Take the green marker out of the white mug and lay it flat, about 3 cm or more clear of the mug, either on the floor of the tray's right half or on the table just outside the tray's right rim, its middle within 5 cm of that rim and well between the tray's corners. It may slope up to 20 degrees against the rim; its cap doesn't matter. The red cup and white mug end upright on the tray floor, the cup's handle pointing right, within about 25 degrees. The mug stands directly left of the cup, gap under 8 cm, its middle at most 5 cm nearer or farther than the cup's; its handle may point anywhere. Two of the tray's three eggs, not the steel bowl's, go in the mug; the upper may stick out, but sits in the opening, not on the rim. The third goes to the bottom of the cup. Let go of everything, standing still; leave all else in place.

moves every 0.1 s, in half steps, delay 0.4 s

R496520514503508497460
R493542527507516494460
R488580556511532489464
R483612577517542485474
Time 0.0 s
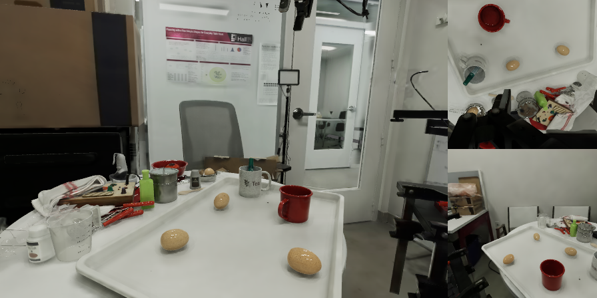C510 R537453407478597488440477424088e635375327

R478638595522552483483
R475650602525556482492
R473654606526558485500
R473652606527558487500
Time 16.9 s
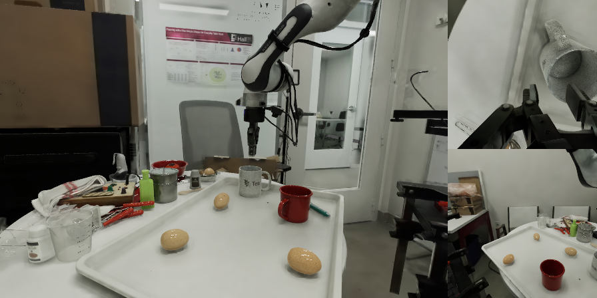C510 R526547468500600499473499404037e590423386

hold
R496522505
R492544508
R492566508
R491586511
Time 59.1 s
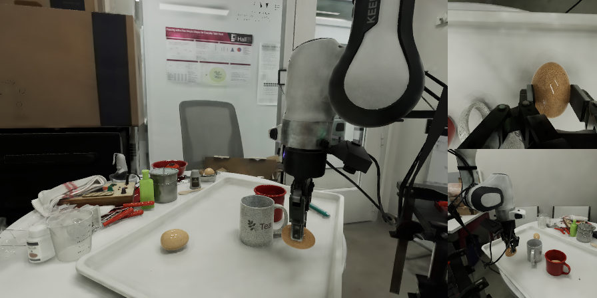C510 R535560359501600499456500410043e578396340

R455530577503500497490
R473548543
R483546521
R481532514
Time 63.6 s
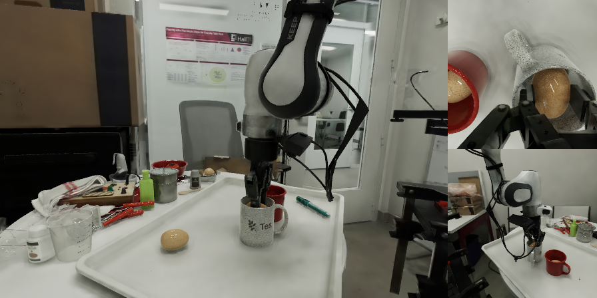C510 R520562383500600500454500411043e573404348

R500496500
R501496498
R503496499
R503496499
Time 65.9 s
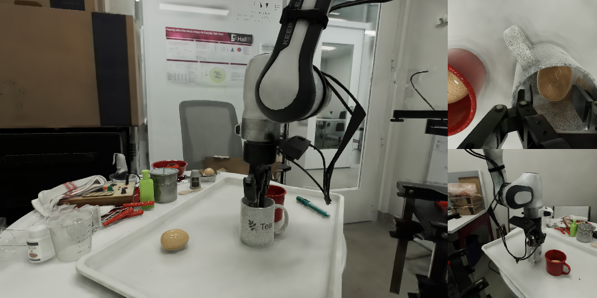C510 R519564383500600499455499411047e572405349

hold
R500500500
hold
hold
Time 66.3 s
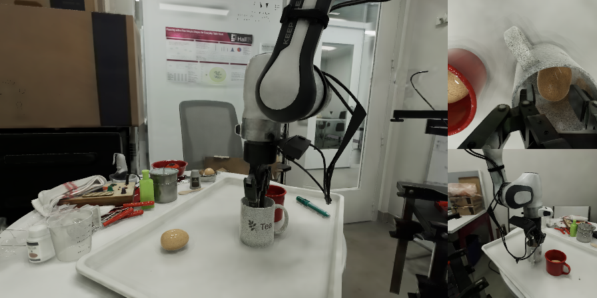C510 R519564383500600500455500411043e572405348

R503464499
R506426496
R480404491500488500500
R454396485500476500500
R405420473500448500526
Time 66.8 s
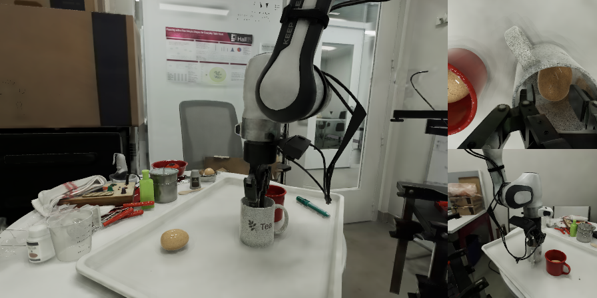C510 R519564384500600500455500411043e573404348

R367452466498424499526
R331492464498406499523
R311522464499398497514
R312560473499402497505
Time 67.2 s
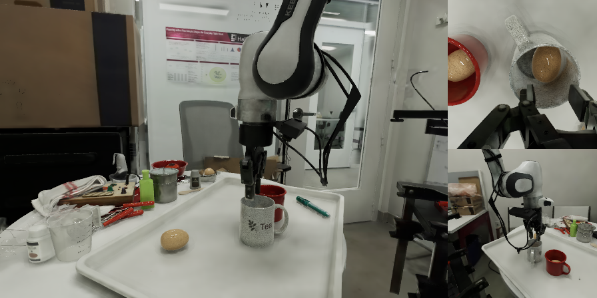C510 R515552382500600500461500408045e576399345

R318588480499406497500
R363610495499432497500
R404618505498456499500
R444594515498476499500
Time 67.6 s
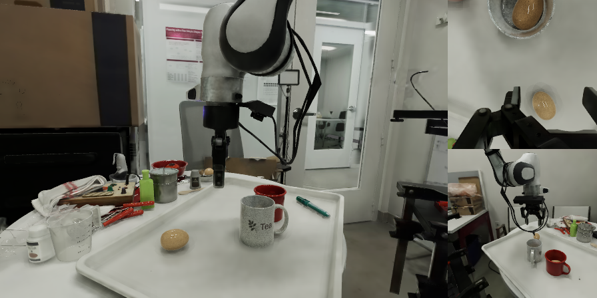C510 R493544374500600500504500400070e574401343

R465564516497486501500
R474534515499490502500
R478518512499494502500
R481512509499494502500
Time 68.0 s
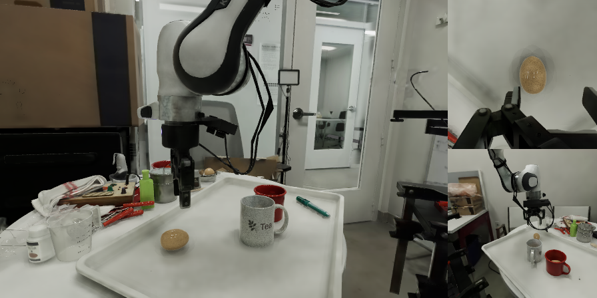C510 R477553370501600500534500406070e564413345

R484514506
R490516504
R494516504
R497512503
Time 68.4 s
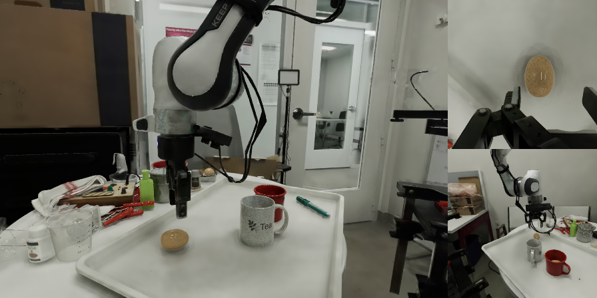C510 R474559372501600500538500408070e561419346

R498506499
hold
R501496498
R501494498
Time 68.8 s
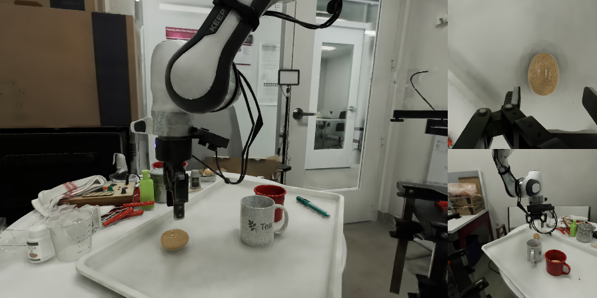C510 R473561373501600500540499408070e561421348

R503494499
R504496500
R504496500
R504496500
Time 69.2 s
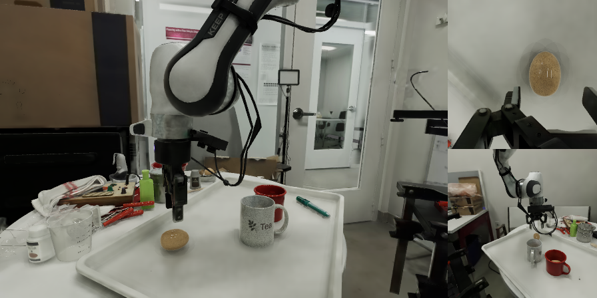C510 R472562373501600499540499408070e560422348

R504496500
R504496500
R504496500
R504496500
R504496500
R504496500
R504496500
R505498498
R504500500
R503500499
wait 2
R495528502500498500500
R490558504
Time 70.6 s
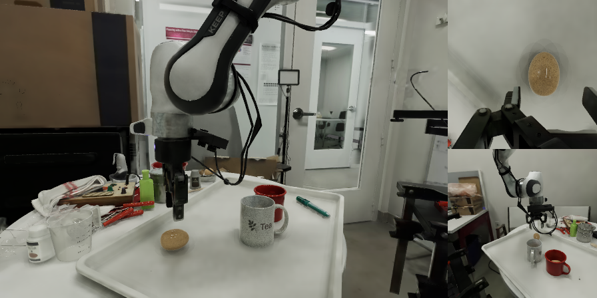C510 R473561372501600499540499408070e560422348

R495580502499494502500
R495596502501492503500
R487578505500494504500
R477556508502496505500
R472532510501496507500
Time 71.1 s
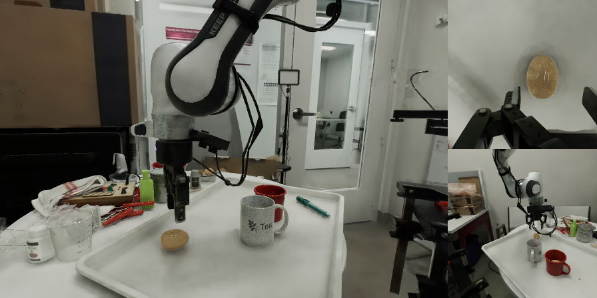C510 R473562372502600499540499408070e560422348

R470520509501498507500
R470516509501498507500
R473516508501498507500
R478518506
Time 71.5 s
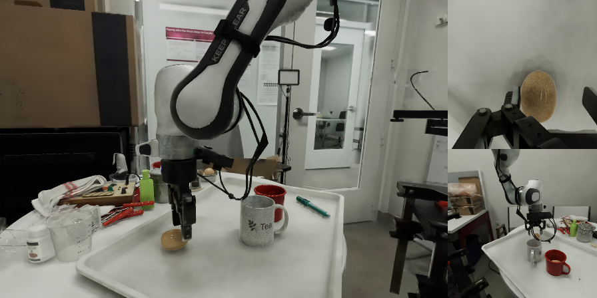C510 R477572371504600499542497409070e558427349

R486516503
R493512501
R497504501
hold
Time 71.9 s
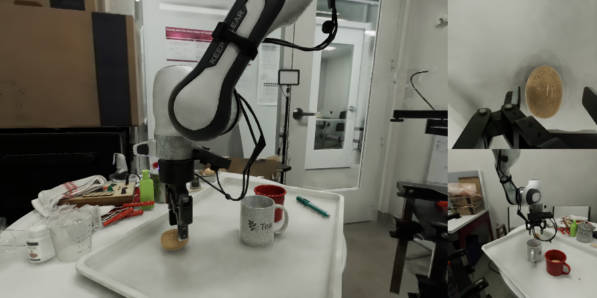C510 R474572372502600499543499410070e558429349

R500494500
R503494499
R504496500
R505496498
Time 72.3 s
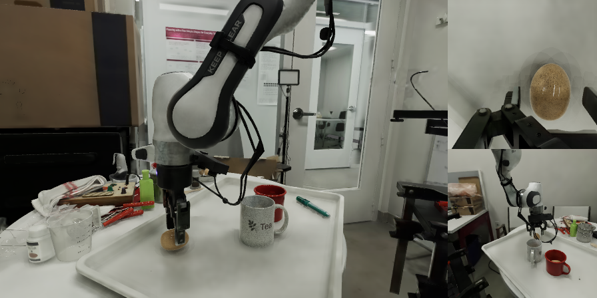C510 R473575373500600500543500410070e557431349

R505496498
R505496498
R505496498
R505496498
R505496498
R505496498
R505496498
R505496498
R505496498
R503496499
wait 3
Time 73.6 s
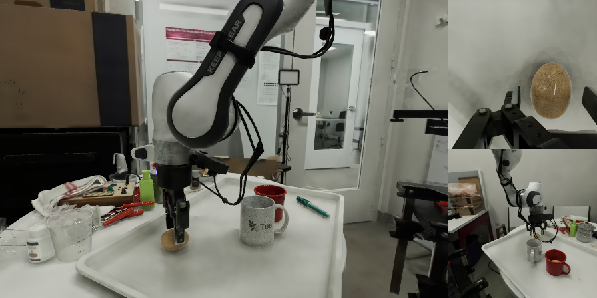C510 R473574373500600500543500410070e557431349

hold
R501502498498500499460
R500502500500500500460
R500502500501500498460
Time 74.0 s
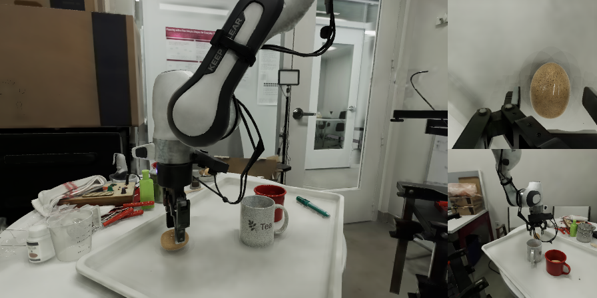C510 R473574373500600500543500410070e557431349

R500502500501500498460
R500502500501500498460
R500502500501500498460
R500502500501500498460
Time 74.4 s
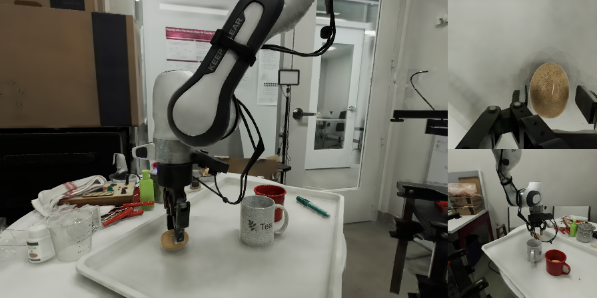C510 R473574372500600499543499410057e557431349

R500502500501500498460
hold
hold
hold
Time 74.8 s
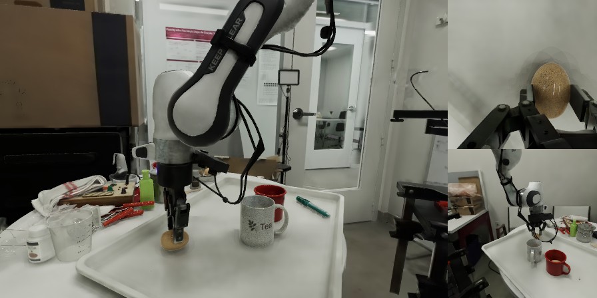C510 R473574372500600499543499410043e557431349

hold
R501468503
R505434504500502500490
R544398514500510500490
